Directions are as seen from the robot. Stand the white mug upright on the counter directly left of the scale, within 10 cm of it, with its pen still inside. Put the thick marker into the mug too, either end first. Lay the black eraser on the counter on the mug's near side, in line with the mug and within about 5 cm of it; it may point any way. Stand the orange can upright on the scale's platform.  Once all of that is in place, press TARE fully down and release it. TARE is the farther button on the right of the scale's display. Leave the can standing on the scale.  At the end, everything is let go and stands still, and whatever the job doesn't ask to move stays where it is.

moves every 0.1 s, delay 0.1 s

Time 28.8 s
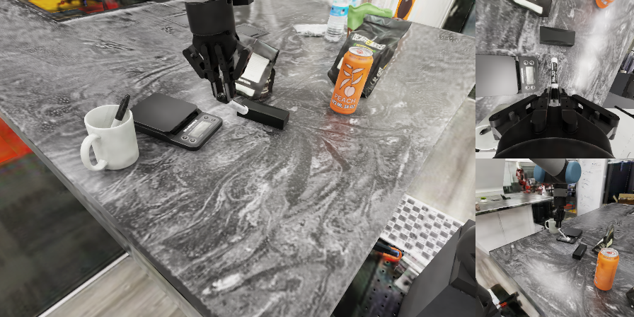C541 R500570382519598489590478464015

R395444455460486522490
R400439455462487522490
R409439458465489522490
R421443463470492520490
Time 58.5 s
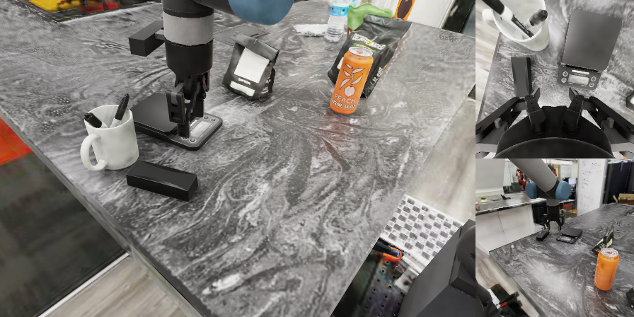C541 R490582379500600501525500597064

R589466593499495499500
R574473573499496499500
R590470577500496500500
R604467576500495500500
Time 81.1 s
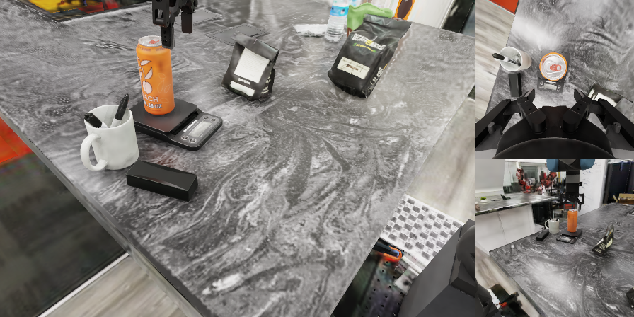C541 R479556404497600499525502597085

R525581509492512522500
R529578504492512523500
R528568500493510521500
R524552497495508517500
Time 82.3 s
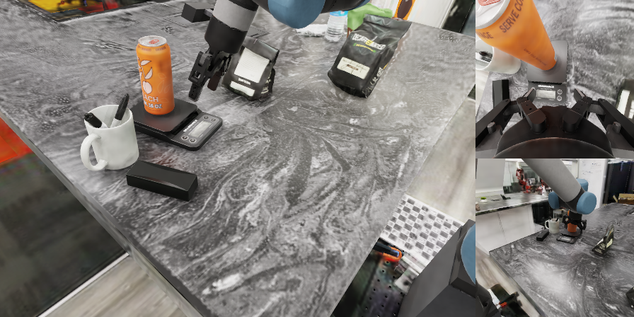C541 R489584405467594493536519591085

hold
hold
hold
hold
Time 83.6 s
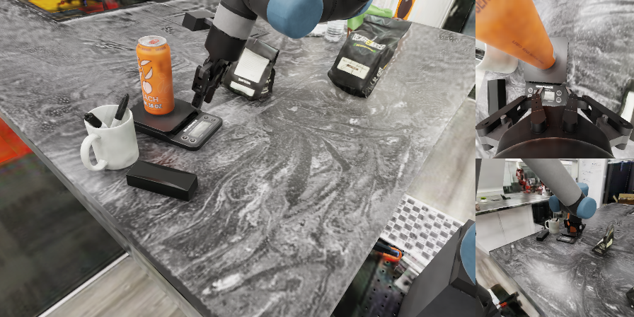C541 R489589405467594492536520591037

R501510499500499500470
R501509499500499500485
R501509499500499500495
R501509499
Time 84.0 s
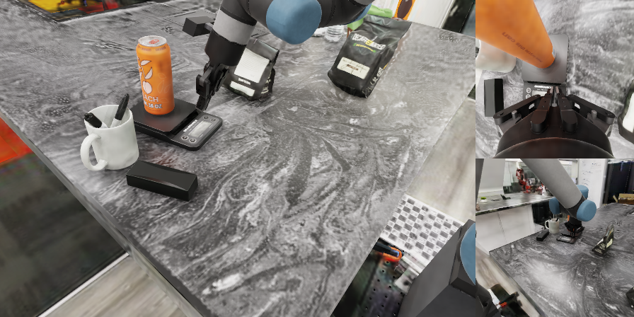C541 R489591405467594492535520591002

R501508499
R501508499
R501507499
R501506499
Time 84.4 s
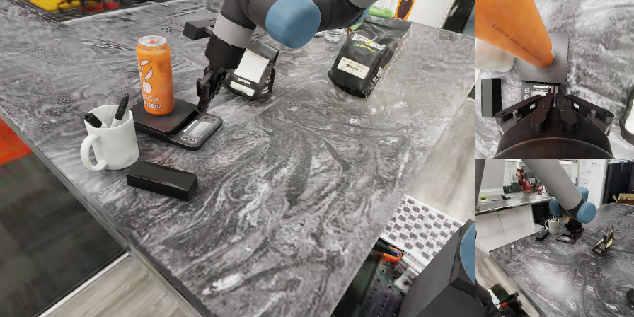C541 R489593405467594492535520592001

R500506499
R500506499
R500506499
R501505498
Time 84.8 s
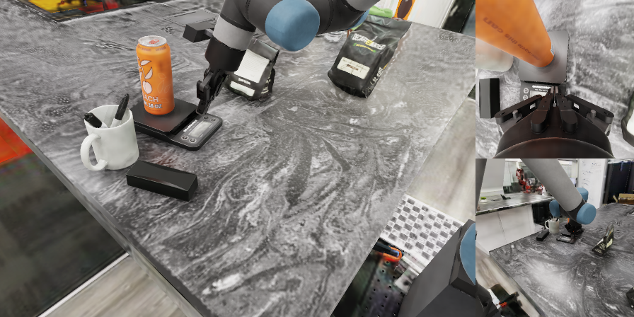C541 R489594405467594492535520592001

R501505497
R502505497
R502505497
R502505497
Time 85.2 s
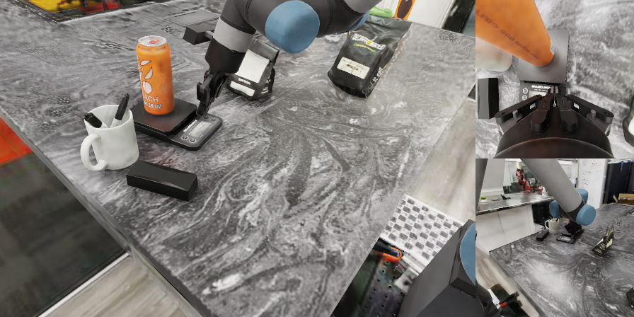C541 R489595405467594492535520592001

R502505497
R502505497
R502504497
R502504497
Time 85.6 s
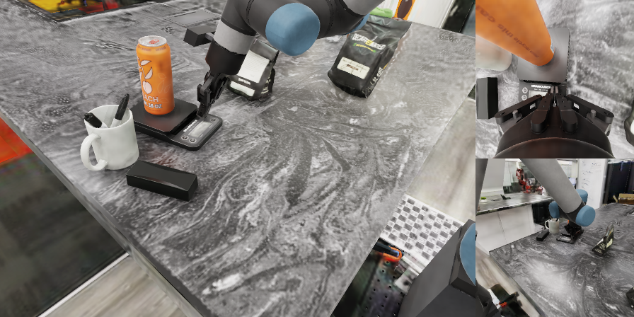C541 R490595405466594492535520592001

R502503497
R502503497
R502503497
R502504497
R502504497
R502503497
R502503497
R502503497
R502503497
R502504497
R502503497
R502503497
R502497497
R502492497
R502486497
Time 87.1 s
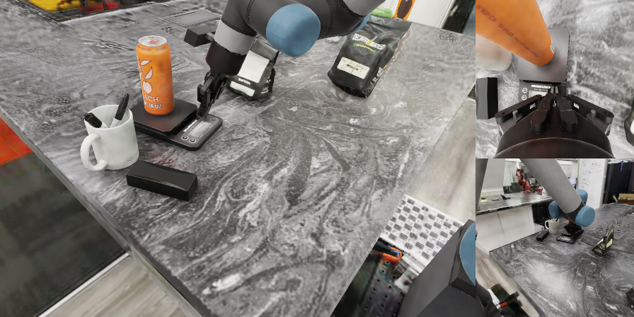C541 R490595405466594492535520592001

R501480498
R501482499
R500486500
R500490500
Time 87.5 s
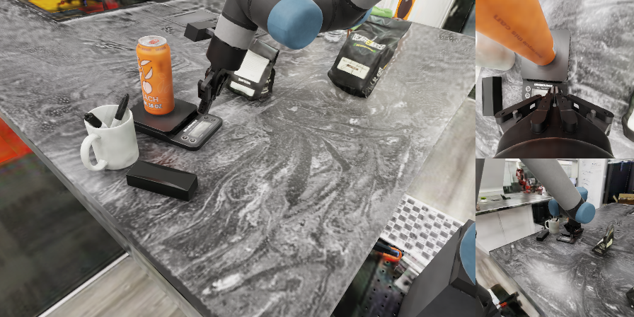C541 R490592404467594492535521591001

R500493501
R500495501
R500496501
R500497501
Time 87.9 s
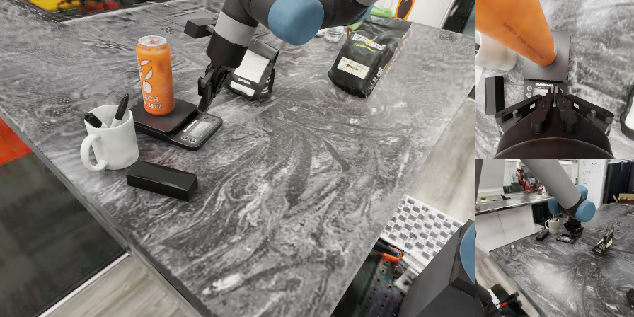C541 R490591404467594491535521591001

R500497501
hold
hold
hold
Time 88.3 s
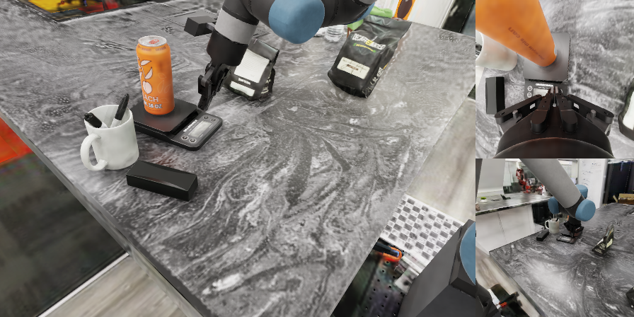C541 R490590404467594492534520592001

hold
R503496498500499499540
R506491497500499499540
R508486496500499500540
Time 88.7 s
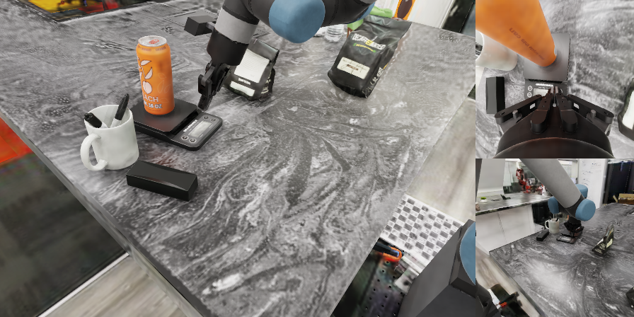C541 R490590404467594492534520592001

R510483495500500500540
R511482495500500500540
R512481494500500500540
R513481493499500500540
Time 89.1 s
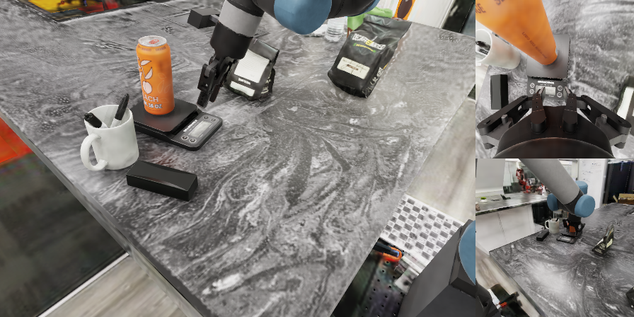C541 R492586404467594492534519592041

R513481493499500500540
R510486494499500500530
R507491495499500500515
R504496497
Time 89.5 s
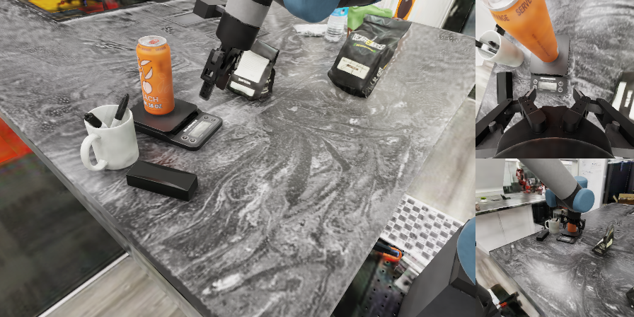C541 R495581403467594492534520592081

R502499497
R501500498
R501501498
R500501498
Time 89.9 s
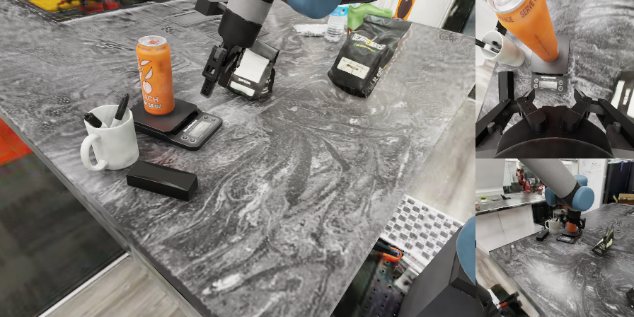C541 R496580402467594492534520592085

R500501498
hold
hold
hold
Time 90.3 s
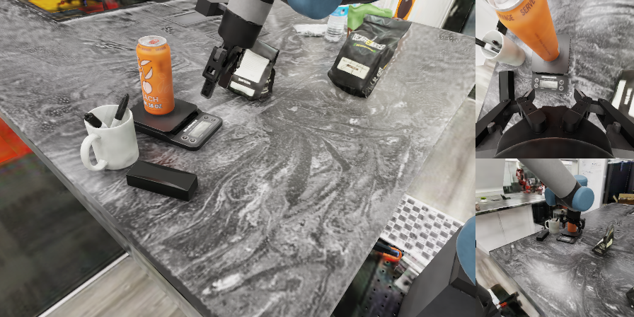C541 R496580402467594492534520592085

hold
hold
hold
hold
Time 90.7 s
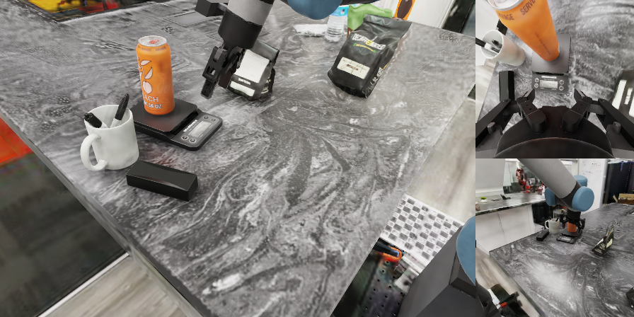C541 R496580402467594491534520592085

hold
hold
hold
hold
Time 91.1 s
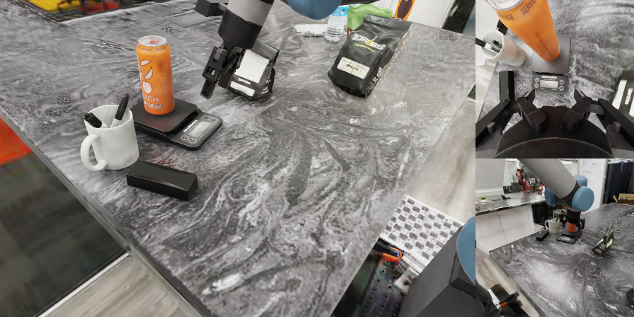C541 R496580402467594491534520592085

done
